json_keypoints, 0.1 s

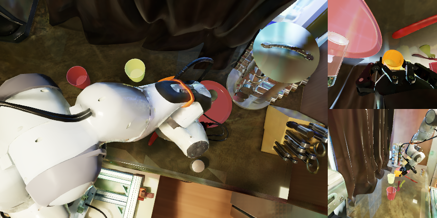R 418 -281 32, 63 35 -70, -49 87 0, 64. Camera 146 -314 1024, 20 4 -98, 22 -98 0
{"arm": {"points": [342.8, -322.7, 115.5, 438.5, -317.6, 32.0, 397.6, -244.2, 31.8]}}

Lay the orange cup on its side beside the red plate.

{"arm": {"points": [342.8, -321.8, 117.6, 428.8, -299.3, 34.2, 407.6, -261.2, 33.9]}}
